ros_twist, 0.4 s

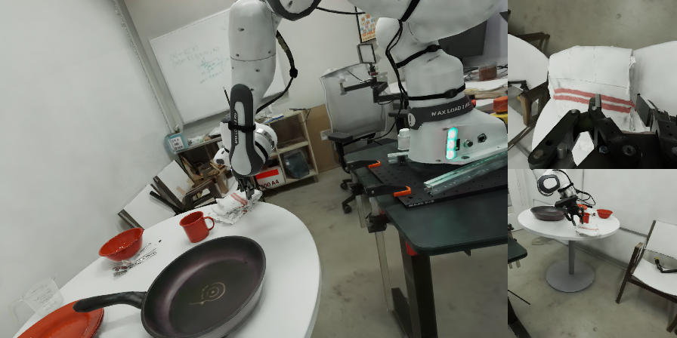R 592 -188 72, 22 -36 -91, -46 78 -42, 50. Camera 351 672 445, 19 -93 -31, -95 -10 -30

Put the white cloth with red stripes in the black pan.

twist: {linear: {x: 0.000, y: 0.002, z: 0.001}, angular: {x: 0.00, y: 0.00, z: 0.00}}
gripper: {position: 0.050}
